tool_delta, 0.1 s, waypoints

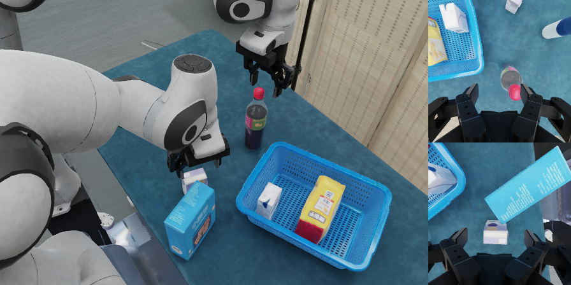R -36 749 531, 0 100 0, -93 0 -36, 85. L 133 647 722, 0 100 0, -76 0 64, 62. Camera 947, 0 77 64, 100 0 0

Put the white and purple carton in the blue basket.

R467498519500500500500 L491532508501500500501
